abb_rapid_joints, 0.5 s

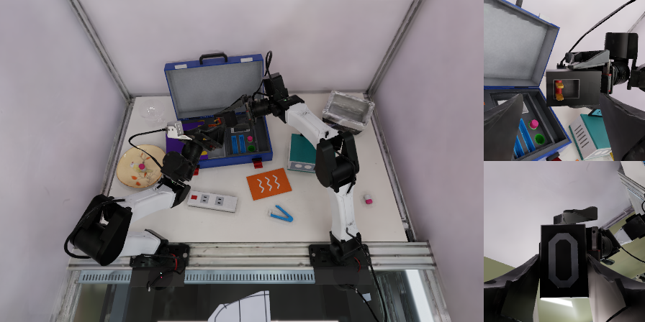R joints 25 125 108 -19 -66 93, 393 63 260, -8 97 -24, -58 -24 -78, 46. L joints -30 76 28 63 -9 -31, 356 114 265, 91 -33 25, -42 -73 55, 84. Camera -179 -3 962, 50 3 -86, 0 -100 -3
T_ROB_R: MoveAbsJ [24.9,124.9,108.0,-19.5,-65.6,93.0], vmax, fine, tool0;
T_ROB_R: g_MoveTo 45.8;
T_ROB_L: MoveAbsJ [-30.5,76.2,27.7,62.8,-9.3,-31.3], vmax, fine, tool0;
T_ROB_L: g_MoveTo 83.7;

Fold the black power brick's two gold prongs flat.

T_ROB_R: g_MoveTo 0.1;
T_ROB_L: MoveAbsJ [-30.5,75.8,27.8,65.6,-7.9,-31.1], vmax, fine, tool0;
T_ROB_L: g_MoveTo 84.0;
